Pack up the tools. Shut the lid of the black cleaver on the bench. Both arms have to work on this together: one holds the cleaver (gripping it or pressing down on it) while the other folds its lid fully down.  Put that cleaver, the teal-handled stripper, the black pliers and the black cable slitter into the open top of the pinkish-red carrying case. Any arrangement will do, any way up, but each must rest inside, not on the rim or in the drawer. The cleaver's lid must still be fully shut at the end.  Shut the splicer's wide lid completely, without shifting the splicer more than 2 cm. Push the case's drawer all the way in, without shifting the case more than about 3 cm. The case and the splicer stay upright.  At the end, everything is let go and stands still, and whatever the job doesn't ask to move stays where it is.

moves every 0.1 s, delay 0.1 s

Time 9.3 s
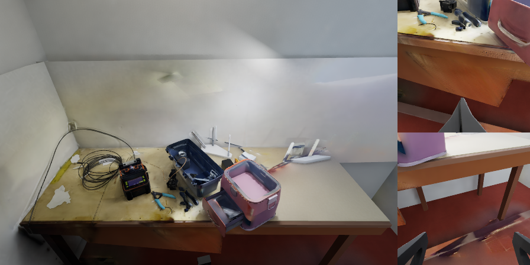C533 R570710299540526588591499458090e567642158 L498708345479534592598500522000e460656204 E500533

R500477500e500477500 L500477500e500477500
R500476501e500477500 L500478500e500477500
R500477501e500477500 L500478500e500477500
R500477500e500477500 L500477500e500478500
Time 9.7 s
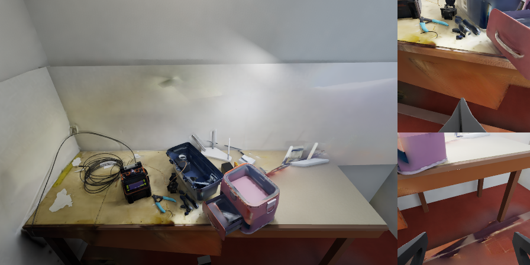C533 R572710297540526588591499459090e570643157 L500708343479534591597500523000e463657202 E500533

R500483500e500483500 L500483500e500484500
R500490500e500490500 L500490500e500490500
R500496500e500496500 L499496500e500496500
R500498500e500497500 Le500497501
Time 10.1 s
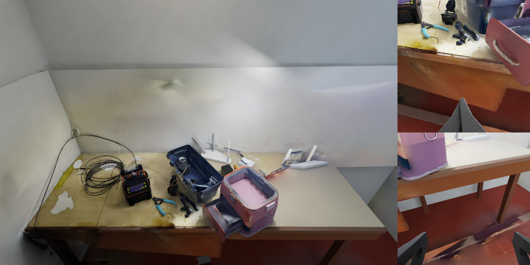C533 R573710297540526588591499459090e570643157 L501708343479534591597500523000e464657202 E500534

Re500497500 Le500498501
R500498500e500497500 Le501498501
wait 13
E500605
E500605
E500564
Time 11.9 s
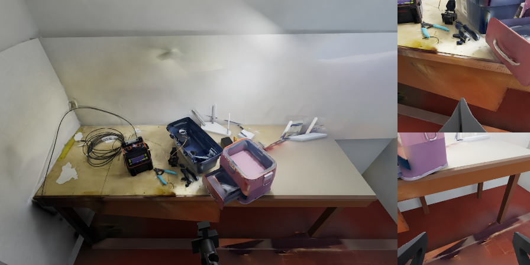C541 R573708296540526588591499459090e570641156 L501707342479534591597500523000e464655201 E500543

E500513
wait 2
B503504500
B506507500
B510511500
B512513500
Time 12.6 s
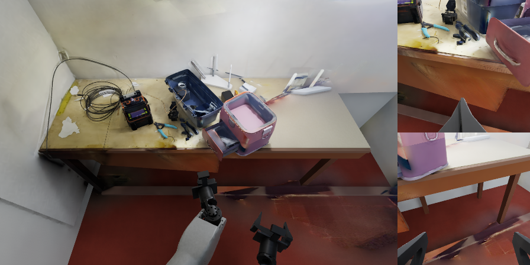C554 R571705295541526587590499457090e566637155 L500703342480535592598500521000e461652201 E500554

B514515500
L501498501 B514515500
L501498501 B514515500
B514515500
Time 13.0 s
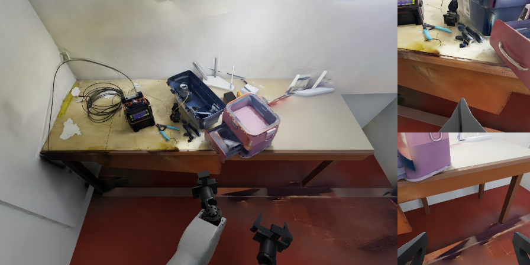C554 R570707296540526588591499458090e567640155 L498706342479535591597500522000e461654200 E500554

B514515500
B513515500
B513515500
B513515500
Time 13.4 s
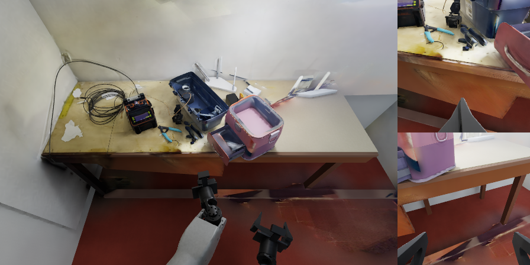C554 R572706296540526588591499459090e569638156 L500704342479535591597500523000e463652201 E500554

B514515500
B514515500
B514515500
B514515500
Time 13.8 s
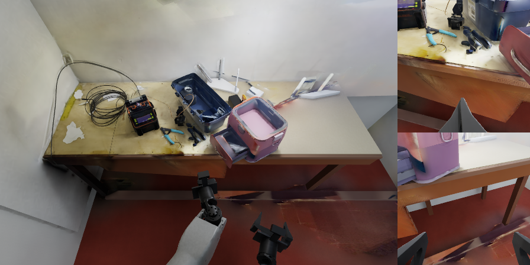C554 R569704300541526588591499458090e565636160 L498702346479535592598500522000e459651205 E500554

B514515499
B513515499
B513515500
B513515500
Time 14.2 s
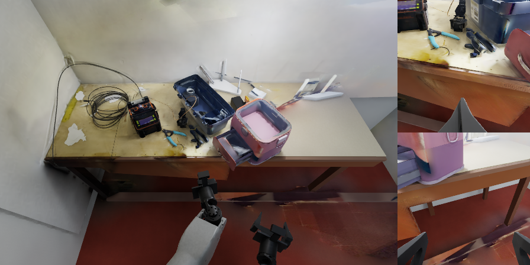C554 R571706298540526588591499459090e568638158 L499704344479535591597500523000e462653203 E500554

B514515500
B514515500
B514515500
B514515500
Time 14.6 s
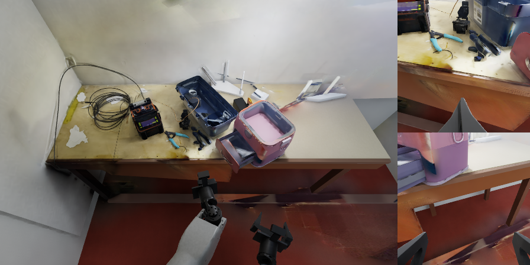C554 R571706296541526587590499457090e566638155 L500704342480535592598500521000e461653202 E500554

B513515500
B513515500
B513515500
B514515500
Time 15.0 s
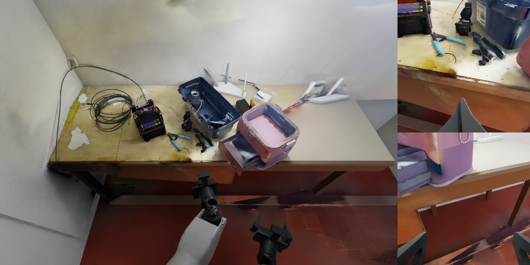C554 R572704298541526588591499458090e568637158 L500703344479535592598500522000e462651203 E500554

B514515500
B514515500
B514515500
B514515500
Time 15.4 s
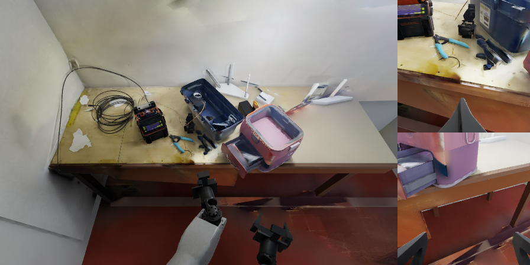C554 R568704298540526588591499458090e565636157 L497702344479535591597500522000e459651203 E500554

B513515500
B513515500
B513515500
B514515500
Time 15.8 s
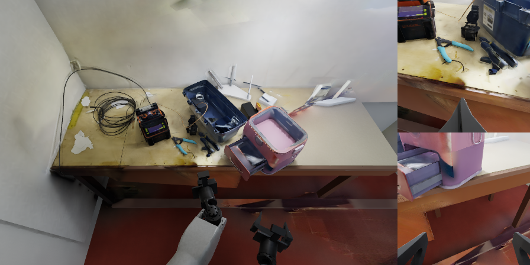C554 R571706295540526588591499459090e570638155 L500704341478535591597500523000e463652199 E500554

B514515500
B514515500
B514515500
B514515500
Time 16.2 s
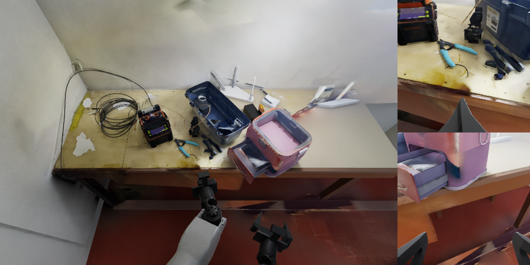C554 R573706295539526588591499459090e571638154 L501704340478535591597500523000e465653198 E500554

B514515500
B513515500
B513515500
B513514500
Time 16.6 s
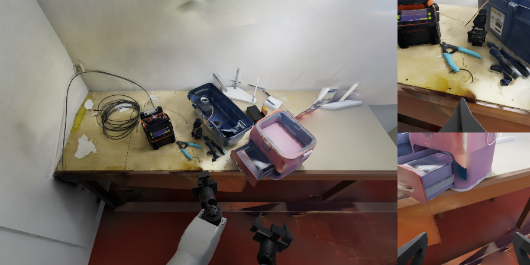C554 R571703300541526588591499458090e567635160 L500701347480535592598500522000e461649206 E500554

B513514500
B514515500
B514515500
B514515500
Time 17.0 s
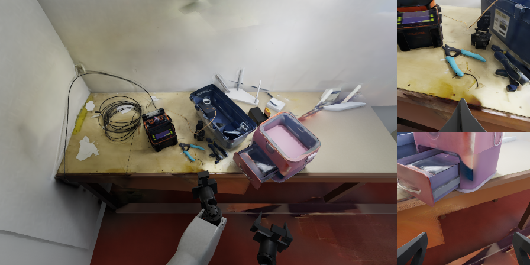C554 R569705297540526588591499458090e566637157 L498703343479535592597500522000e460651202 E500554

B514515500
B514515500
B513515500
B513515500
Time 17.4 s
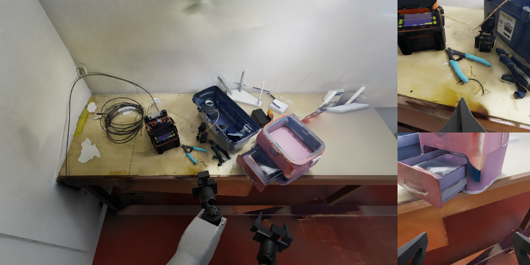C554 R570705295540526588591499459090e568637154 L499703341479535591597500523000e461652200 E500554

B513515500
B514515500
B514515500
B514515500
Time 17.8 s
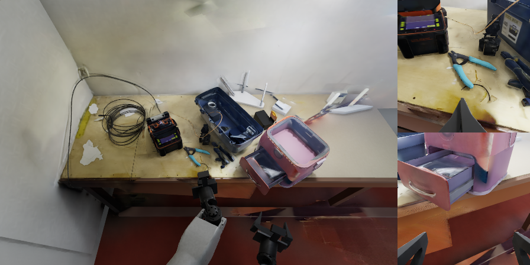C554 R571704297539526588591499459090e570636156 L499702342478535591597500523000e463650200 E500554

B514515500
B514515500
B513515500
B513515500
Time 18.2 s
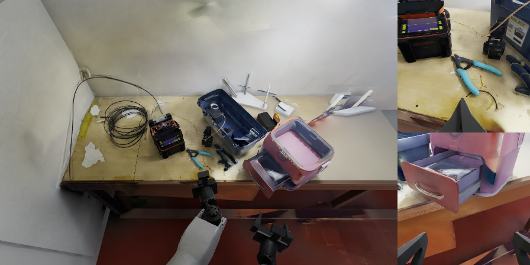C554 R572707300540526588591499459090e570640160 L501706346479535591597500523000e463654205 E500554

B513515500
B514515500
B514515500
B514515500
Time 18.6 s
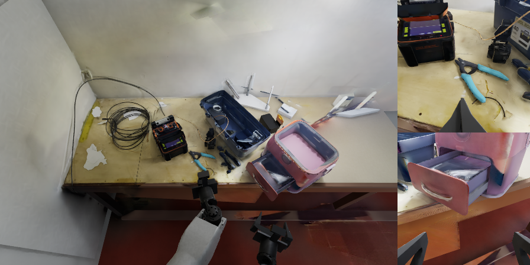C554 R569702297541526587590499457090e564634156 L498700344480535592598500521000e458648203 E500554

B514515500
B513515500
B513515500
B513515500
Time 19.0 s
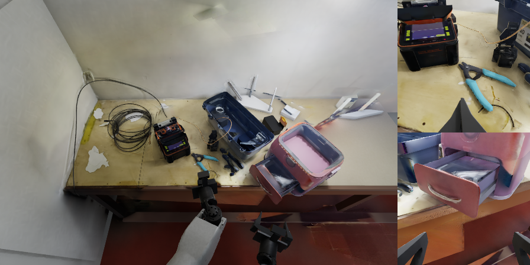C554 R571706293541526587590499457090e566638153 L500704340480535592598500521000e460653200 E500554

B514515500
B514515500
B514515500
B514515500
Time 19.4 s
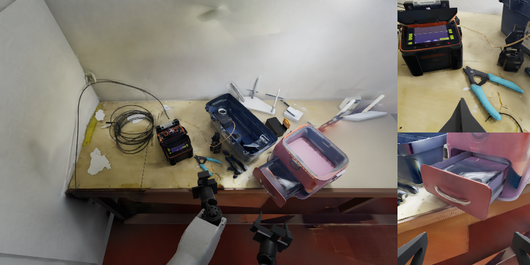C554 R568703299540526588591499459090e566636159 L496702345478535591597500523000e459650203 E500554

B514515500
B514515500
B513515500
B513515500
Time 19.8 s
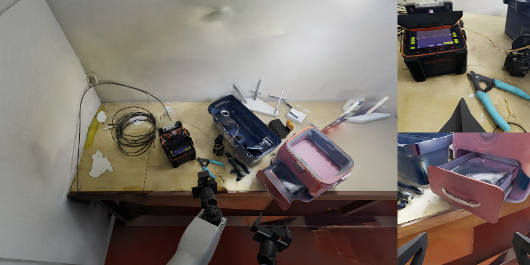C555 R570708293541526587591499458090e566640153 L499706340480535592598500522000e460654199 E500554

B513515500
B514514500
B514515500
B514515500
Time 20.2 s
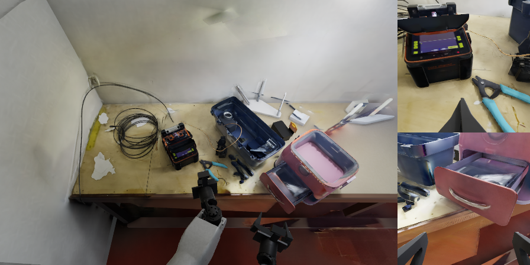C554 R573706294540526588591499459090e571639153 L502705339479535591597500523000e465653198 E500554

B514515500
B513515500
B513515500
B510511500
